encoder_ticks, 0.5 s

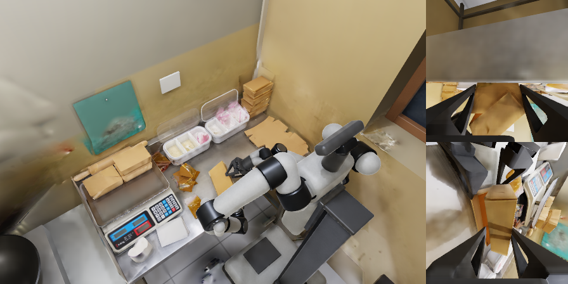R joints 18 24 -34 -137 -82 -33 -61, 325 116 91, 30 67 -67, 20 65 74, 45. L joints -47 64 -118 -108 -129 39 -45, 280 172 20, 81 -18 -56, 22 97 0, 81. Camera -211 623 1251, 50 -38 -78, -60 -80 1
2251,2326,1664,486,1116,1674,1356,45,1513,2776,700,818,581,2496,1534,81

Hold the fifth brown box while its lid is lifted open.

2227,2287,1632,502,1110,1691,1322,46,1513,2776,700,818,584,2497,1536,78
